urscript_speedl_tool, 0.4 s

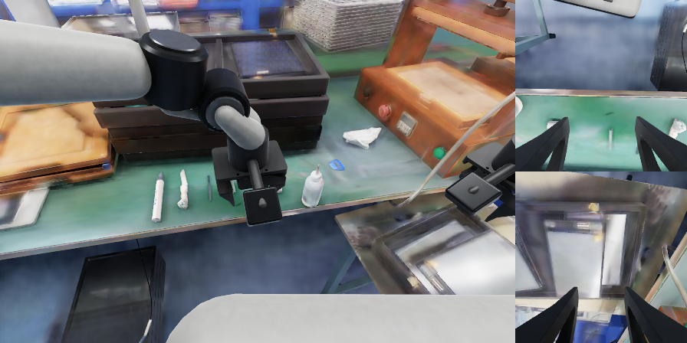R 366 339 250, 9 100 3, -42 1 91, 38. L -13 342 272, 0 100 1, -98 0 -21, 54. Base. Camera 455, 0 72 70, 100 0 0

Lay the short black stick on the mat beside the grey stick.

halt
